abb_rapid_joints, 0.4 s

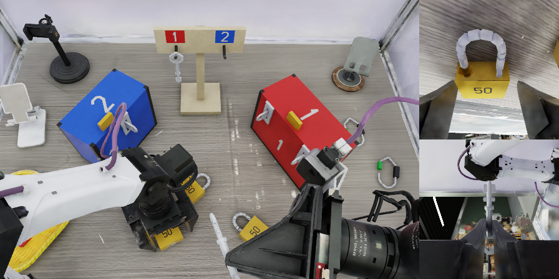R joints 61 34 44 -10 -15 90, 55 -40 375, 24 97 -1, 0 0 -100, 7. L joints -47 101 57 -47 5 -74, 151 72 18, -8 -5 -100, 46 -89 1, 79. Camera 5 0 720, 48 -2 -88, -1 -100 2
T_ROB_R: MoveAbsJ [61.0,33.9,43.9,-10.5,-14.6,90.0], vmax, fine, tool0;
T_ROB_R: g_MoveTo 7.3;
T_ROB_L: MoveAbsJ [-46.8,101.0,56.8,-46.8,4.9,-74.4], vmax, fine, tool0;
T_ROB_L: g_MoveTo 78.6;

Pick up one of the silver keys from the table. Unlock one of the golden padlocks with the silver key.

T_ROB_R: g_MoveTo 0.0;
T_ROB_L: MoveAbsJ [-46.7,96.4,63.4,-58.0,4.9,-73.4], vmax, fine, tool0;
T_ROB_L: g_MoveTo 79.1;
